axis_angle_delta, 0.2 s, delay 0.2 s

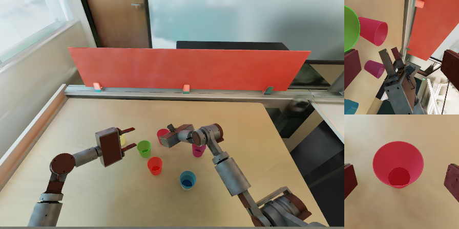R 591 23 126, 58 41 -70, 58 -82 0, 84. L 519 192 193, 64 -71 -30, 43 0 90, 79. Base. Camera 61 2 846, 68 0 -73, 0 -100 0

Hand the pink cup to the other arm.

right position: 0.0 0.0 -0.4; rotation: 0.58 -0.78 -0.23 0.1
left position: 0.0 0.0 -0.5; gripper: 7.8
base: 0.0 0.0 0.0
